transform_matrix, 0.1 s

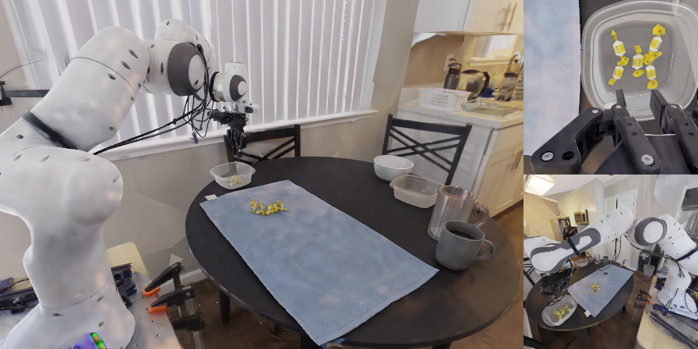R 589 476 133, -2 -1 -100, 0 100 -1, 31. Camera 58 -499 528, 51 76 -40, 83 -55 0
matrix: -1.000 0.005 -0.016 0.589 0.005 1.000 -0.010 0.476 0.016 -0.010 -1.000 0.133; gripper: 0.031

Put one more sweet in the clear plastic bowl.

matrix: -1.000 -0.001 -0.004 0.594 -0.001 1.000 0.000 0.480 0.004 0.000 -1.000 0.143
